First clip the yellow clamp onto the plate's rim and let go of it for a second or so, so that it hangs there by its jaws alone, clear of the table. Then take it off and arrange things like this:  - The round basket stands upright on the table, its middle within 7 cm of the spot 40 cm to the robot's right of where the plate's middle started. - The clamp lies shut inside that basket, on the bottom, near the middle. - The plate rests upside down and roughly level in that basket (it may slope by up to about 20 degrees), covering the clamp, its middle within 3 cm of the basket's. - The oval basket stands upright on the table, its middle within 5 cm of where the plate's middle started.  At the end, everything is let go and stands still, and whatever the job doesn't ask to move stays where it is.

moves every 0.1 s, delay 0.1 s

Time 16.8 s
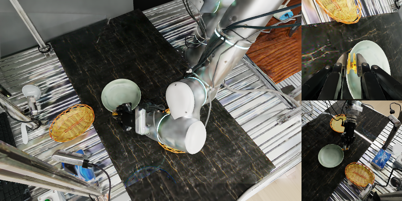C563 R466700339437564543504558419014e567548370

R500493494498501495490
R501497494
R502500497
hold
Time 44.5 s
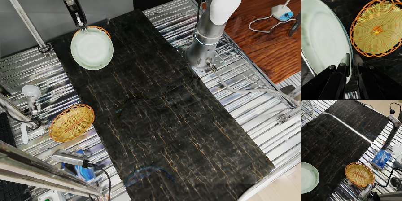C563 R427665431504600509533507406004e539531435

R497494502
hold
hold
hold
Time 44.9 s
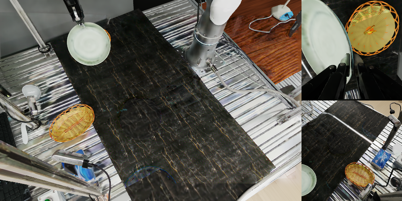C563 R427664432504599510532508406004e541531435

R498499502504500502496
R498498503508500503496
R500499503513500504496
R501499504516501505496
R502500504517500506496
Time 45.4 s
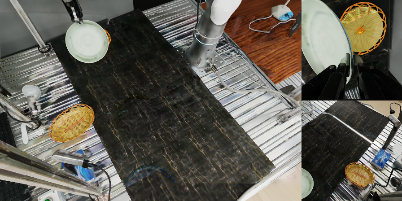C563 R425662435498596527528527408004e542530433

R503501505518500505496
R504502506519500505496
R503502506519500505496
R504503506518500504496
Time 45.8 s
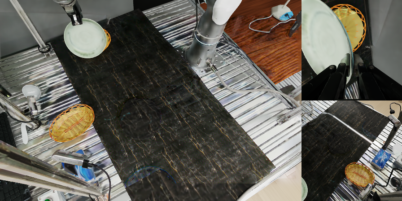C563 R424660437489585551522552418004e542530428

R503502508519501504496
R501503508519501505496
R501505506519501504496
R503508507519501503496
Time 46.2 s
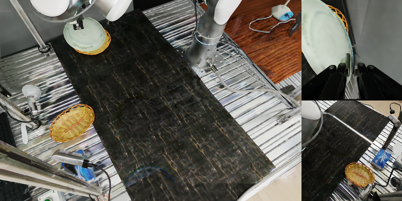C563 R424659441484568572515574434004e537534421

R501510507519501504496
R501514506520501503496
R501517506520501502496
R500519504518501502496
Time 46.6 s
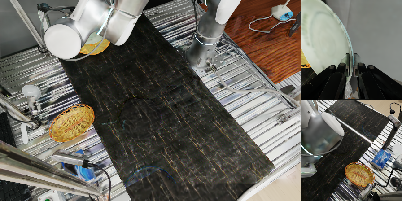C563 R424662444482545588508589456004e528541409

R499518503516501502496
R499515503514501501496
R499515503513501501496
R498515503514501502496
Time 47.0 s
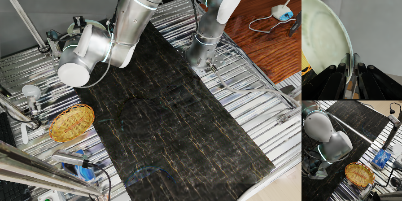C563 R424667445483526595504596474004e519553396

R498515503514501502496
R499517502514501501496
R498516502514501502496
R498514502512501502496
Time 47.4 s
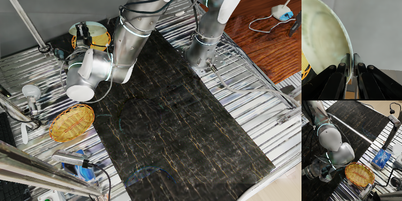C563 R424672446484507598501600493004e513566385

R498514502509501501496
R498514502507501501496
R498511501504501501496
R499510500
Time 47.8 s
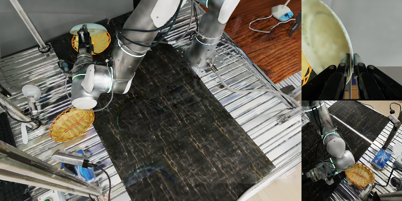C563 R424678447485498599500600502004e509577378

R499507499
R500507496497500500514
R501507493493500499506
R501508489488500498513
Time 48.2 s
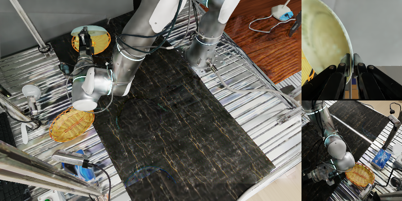C563 R423680446485501599500600499014e509578378

R502509488486500498500
R502506491489500499506
R503508492488500498507
R504512491486500497507
